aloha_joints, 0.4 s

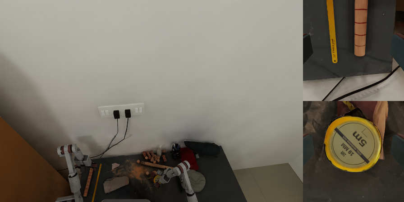R joints 116 -83 -108 -111 29 116 -23, 360 -143 57, 18 27 -95, 83 -55 0, 78. L joints 53 88 81 106 6 -143 13, 399 351 113, 0 0 -100, -1 100 0, 78. Camera -46 -63 1275, 70 -2 -72, 0 -100 2
[0.922, 1.534, 1.418, 1.849, 0.099, -2.492, 0.222, 0.99, 2.031, -1.452, -1.886, -1.945, 0.510, 2.032, -0.409, 0.99]

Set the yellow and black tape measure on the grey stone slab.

[0.924, 1.538, 1.421, 1.849, 0.099, -2.491, 0.221, 1.00, 2.020, -1.445, -1.892, -1.937, 0.509, 2.010, -0.412, 1.00]
